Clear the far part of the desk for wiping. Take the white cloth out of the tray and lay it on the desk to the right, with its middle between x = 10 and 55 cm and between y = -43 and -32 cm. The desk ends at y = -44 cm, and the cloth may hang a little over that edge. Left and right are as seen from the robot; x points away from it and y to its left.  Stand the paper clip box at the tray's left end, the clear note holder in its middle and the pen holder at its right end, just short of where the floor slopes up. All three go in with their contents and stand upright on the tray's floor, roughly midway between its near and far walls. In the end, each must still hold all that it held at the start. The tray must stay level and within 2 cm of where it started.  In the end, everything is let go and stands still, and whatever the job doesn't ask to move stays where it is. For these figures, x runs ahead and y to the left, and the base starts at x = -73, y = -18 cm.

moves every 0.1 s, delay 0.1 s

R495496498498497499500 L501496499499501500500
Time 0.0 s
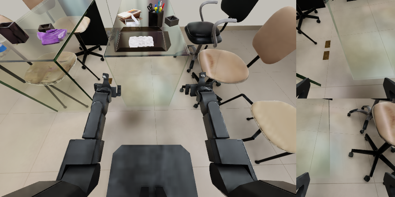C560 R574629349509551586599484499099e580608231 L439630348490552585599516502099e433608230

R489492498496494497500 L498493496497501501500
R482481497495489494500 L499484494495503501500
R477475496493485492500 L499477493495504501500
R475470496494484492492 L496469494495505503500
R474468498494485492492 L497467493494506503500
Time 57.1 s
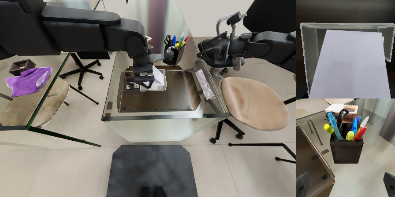C560 R557572351428544554560500580099e634533265 L498586321521598501504501400089e414518305

L502497497
L502498497
L502498498
L501498498
L501498499
hold
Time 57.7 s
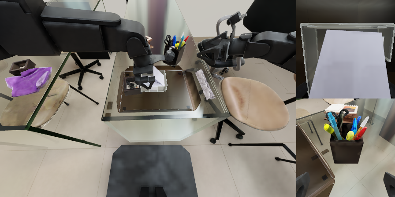C560 R557572351428544554560500580099e634533265 L499586320521598501502501400089e414518305

hold
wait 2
L506507502
L511512504
L511512503
L504517503
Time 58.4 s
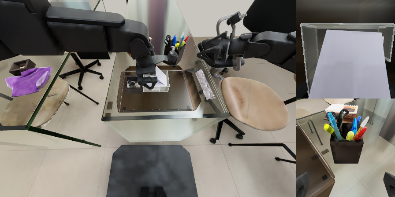C560 R557572351428544554560500580099e634533265 L502586320522598502501502400089e416518306

L498520502
L497518502
L499510504
L500508504
L500510503
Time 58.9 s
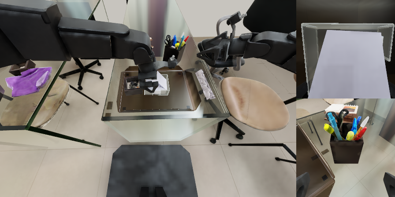C560 R557572351428544554560500580099e634533265 L502593320521598502501501400089e418522307

L500511503
L499511503
L498508503
L498505503
L499503503
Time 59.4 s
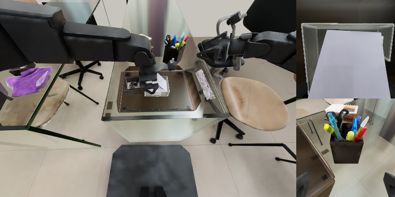C560 R557572351428544554560500580099e634533265 L503595320522598501501501400089e419523307

L498503503
L498503503
L499503502
L499503501
L499502501499500501514
L499502500499500500513
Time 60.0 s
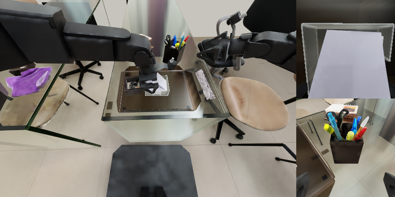C560 R557572351428544554560500580099e634533265 L503596321522598502502501400089e419523307

L499502500499500500512
hold
hold
hold
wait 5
R493505505 L497487502
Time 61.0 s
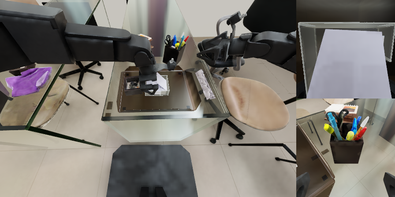C560 R557572351428544554560500580099e633533265 L503596321521598501502501400099e419523307

R486510509 L495475504
R481513512 L491463506
R476514513 L487458505
R480513513 L487461502
R486511510 L479472501
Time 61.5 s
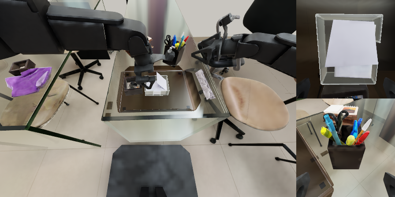C560 R552574355428543555560500580099e631535269 L498585322520598500502499400099e415517305

R489510508 L471481500
R490509507 L465487501
R491508505 L465489501
R492507502 L466490500
R494505501 L465491500
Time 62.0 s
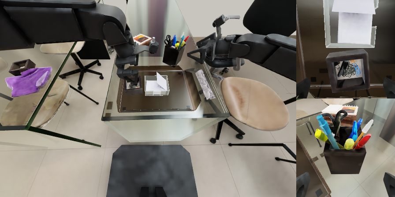C560 R550576358428543555561500580099e628537272 L484579323520598500501500400099e403512297

R494505501 L464491501
R494505501 L463492501
R494505501 L464492502
R495504501 L464491505
R497502500 L464490507
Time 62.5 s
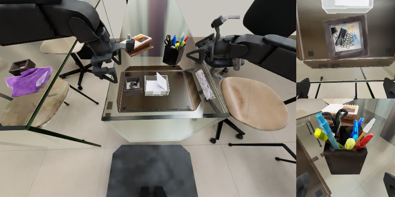C560 R549577358428544554560500580099e628537273 L466577322521598499499499400099e391511288

L465490509502497500500
L477493508502497500500
L482492507
L484492506
L482491507
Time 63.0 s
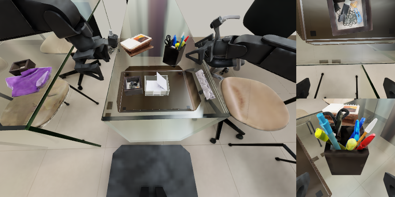C560 R548577358428544554560500580099e628538273 L455575323521598499500499400099e385510281

L483492507501497499500
L487493506
L491494505
L492494504
L492493503e498492495
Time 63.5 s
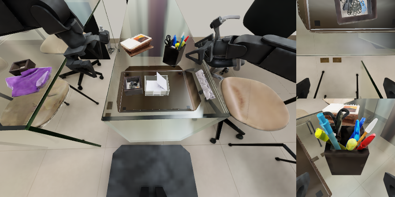C560 R548577358428544554560500580099e628538273 L449573325521598500501500400099e383509278

L491493504e498491495
L490493504
L492496503
L495497502
L497497502
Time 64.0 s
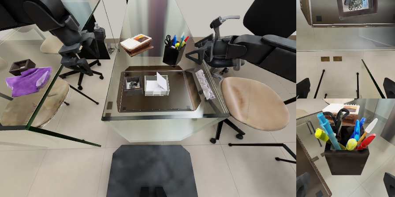C560 R548577358428544554560500580099e628538273 L446572326521598501501500400099e382507277

L498497501
L498497501
L498497501
L498498501
hold
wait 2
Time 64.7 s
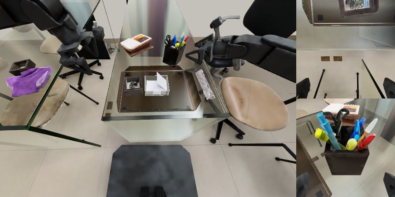C560 R548577358428544554560500580099e627538274 L446571327521598501502501400099e382507277

hold
R495504504500499500500
R491508507
R485511511500499500500
R484511511
R490509508
R493508507
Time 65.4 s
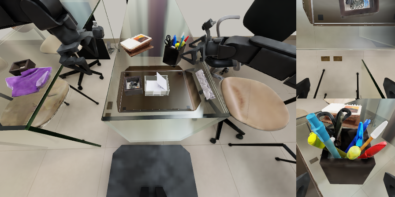C560 R542581362427543553559500581099e623540279 L445571327521598501502501400099e382507277

R494507507
R492507508
R492506505
R496505504
R498504504
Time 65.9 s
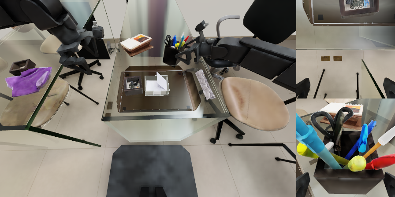C560 R539583365427543553559500581099e620542282 L445571327521598501502501400099e382507277

R496505504
R494505504
R494505504
R498504502
R501502501
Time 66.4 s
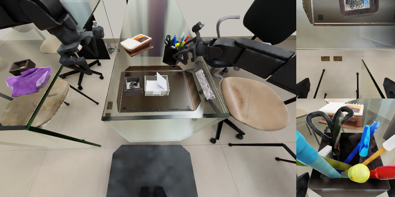C560 R536585367427543553559500581099e618543284 L445571327521598501502501400099e382507277

R502501500499500500460
R502501500499500500460
R502501501500500500460
R501501501500500500460
R502501500499500500460
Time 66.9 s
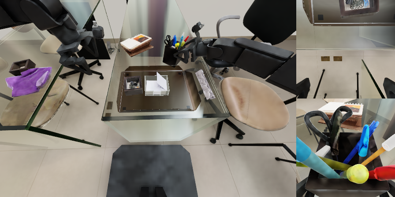C560 R536585367427543553559500581078e617543284 L445571327521598501502501400099e382507277

R502500501500500500460
R502500501
hold
hold
hold
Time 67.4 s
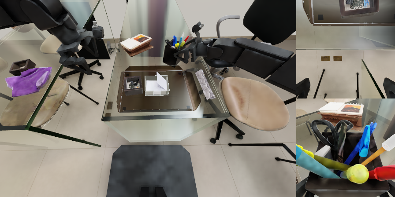C560 R536585367427543553559500581078e617543284 L445571327521598501502501400099e382507277

R501489501
R501477501
R500464492500498500490
R500449486502496501490
R500454473504490502490
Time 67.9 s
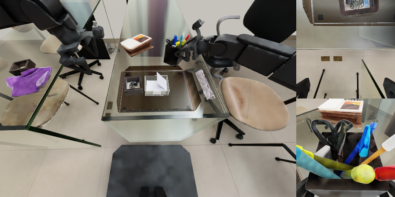C560 R537582366428548550559502581078e618541284 L445571327521598501502501400099e382507277

R499465465505485503490
R498480468503487503490
R499485467503487503490e512501485
R499488463502485502490e512502484
R501487465503487502490
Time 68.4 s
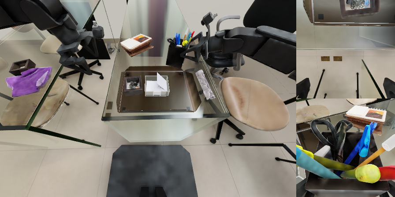C560 R537574354419546536542502591078e623537279 L445571327521598501502501400099e382507277

R502489465503488502490
R501486461503486502490
R500488463503487502490
R500489467502488502490
R500491469502488502490
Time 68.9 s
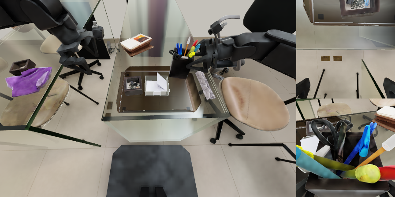C560 R538574335412545515518502598078e628537273 L445571327521598501502501400099e382507277

R500492473502490501490
R500492479502493501490
R499492481502493502490
R499493482502492502490
R499493485502493501490
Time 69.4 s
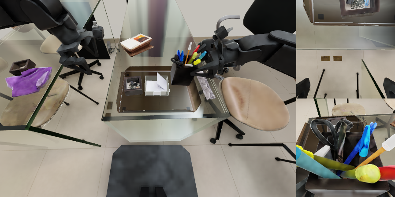C560 R539574326410544503504502600078e629536272 L445571327521598501502501400099e382507277

R500492489502495501490
R500494490501497501490
R499496490
R500498489
R500497488
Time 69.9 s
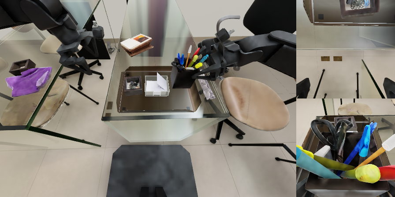C560 R539575323411545498499502600078e629536272 L445571327521598501502501400099e382507277

R499494491
R499491494502499502490
R499491495503499502490e503502494
R499491495502499502490
R499489495502499502490
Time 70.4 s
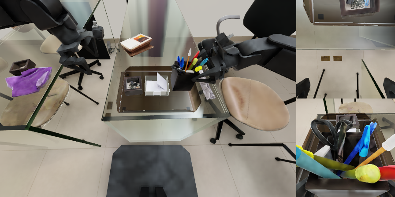C560 R539576321411545498499502600078e630537271 L445571327521598501502501400099e382507277

R499493496
R500494498
R500495500
R500497500
hold
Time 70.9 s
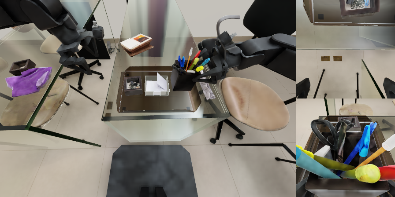C560 R539575320410544498498501600078e630537269 L445571327521598501502501400099e382507277

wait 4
R500509500
R500516501500501500490
R500515501
R499515501
R499513503
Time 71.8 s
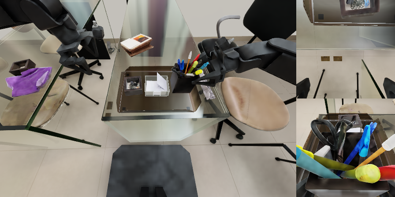C560 R539578319410544498498501600078e630539269 L445571327521598501502501400099e382507277

R499512504
R498511503
R498512504
R497512505
R496511505
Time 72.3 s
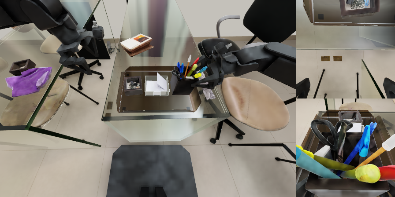C560 R539581319410544499498500600078e630540268 L445571327521598501502501400099e382507277

R496510504
R496508504
R496505505
R495504504
R495505504
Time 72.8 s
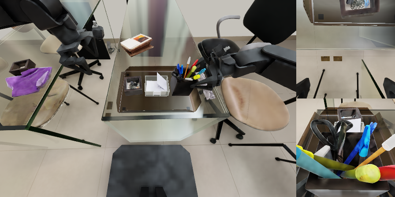C560 R540583319410544499499500600078e630542268 L445571327521598501502501400099e382507277

R496504503
R496504504
R497503503500501500523
R499502502500501500524
R500502500500500500521
R500504498499499499505
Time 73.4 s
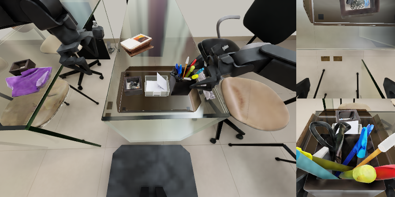C560 R539583320410543500499499600097e629542269 L445571327521598501502501400099e382507277

R500505499
R500504499
R501503500
R501503499
R501503499
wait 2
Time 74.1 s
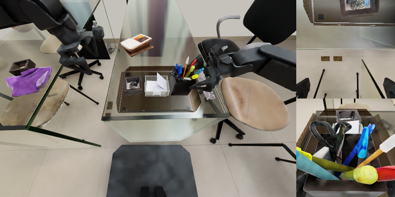C560 R538583320410543499499500600099e629542269 L445571327521598501502501400099e382507277

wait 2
R512492502
R525484503
R540471506
R553460509502504499500
R548457508503504499500
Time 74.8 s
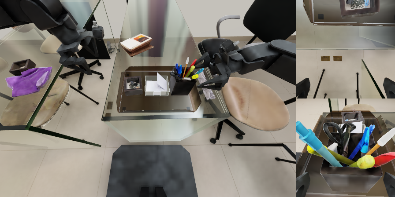C560 R546577319409542495495502600099e631538267 L445571327521598501502501400099e382507277

R537459505502504499500
R523468501
R517476501
R511488500
R507494501
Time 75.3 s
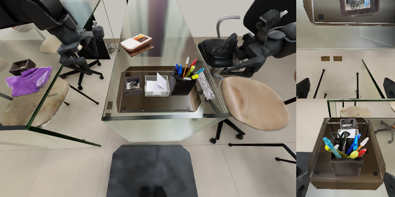C560 R558563320410543498498500600099e636528261 L445571327521598501502501400099e382507277

R506497501
R506497501
R506496501
R506496500
R505496500
R503498500
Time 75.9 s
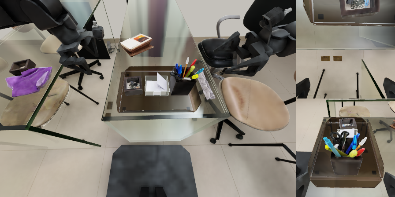C560 R559562320410543499499500600099e636527261 L445571327521598501502501400099e382507277

hold
hold
hold
hold
hold
